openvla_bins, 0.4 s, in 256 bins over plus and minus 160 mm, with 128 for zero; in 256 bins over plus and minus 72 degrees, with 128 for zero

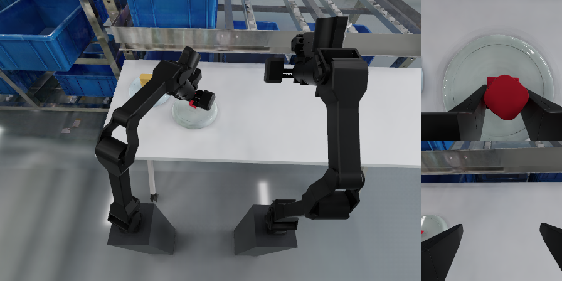R 229 -200 625, -3 -34 94, 100 0 3, 86. L -66 -156 836, 18 10 98, 90 39 -20, 26. Camera 718, 2 -50 -87

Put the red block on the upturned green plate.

128 128 128 128 128 128 255 130 127 130 128 128 129 42
